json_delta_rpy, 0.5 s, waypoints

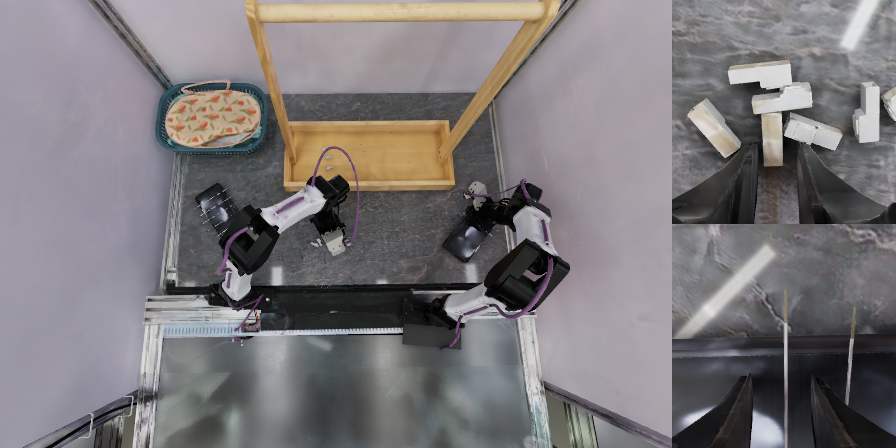R 321 -420 25, 28 41 -87, 81 -58 -1, 26. L 234 48 18, -44 -24 -87, -53 85 3, 17. Camera 47 10 1004, 21 2 -98, 9 -100 0

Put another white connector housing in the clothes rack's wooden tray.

{"right": {"position": {"x": -0.1, "y": 0.1, "z": -0.1}, "grip": 0.00}, "left": {"position": {"x": 0.2, "y": -1.8, "z": -1.0}, "rotation": {"roll": -0.6, "pitch": -0.5, "yaw": 0.0}, "grip": 0.00}}
